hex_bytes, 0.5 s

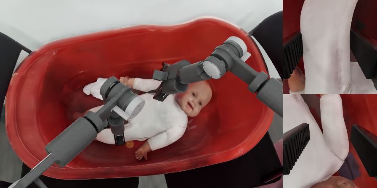R 42 976 477, -38 87 30, 25 -21 94, 52. L -75 1074 338, 1 100 -4, -18 5 98, 51. Camera 1104, 0 91 41, 100 0 0

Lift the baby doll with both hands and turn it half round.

8008008008008008004C07FB8327FC8027FC937DD2
